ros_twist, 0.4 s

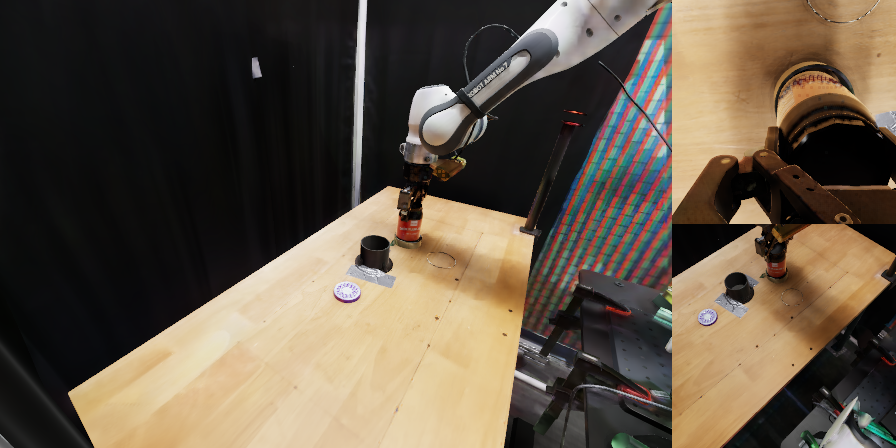R 646 -49 95, 2 0 -100, 1 100 0, 71. Camera 363 662 460, 55 -69 -48, -78 -63 1

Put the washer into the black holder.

twist: {linear: {x: 0.000, y: 0.000, z: -0.001}, angular: {x: 0.00, y: 0.01, z: 0.00}}
gripper: {position: 0.088}
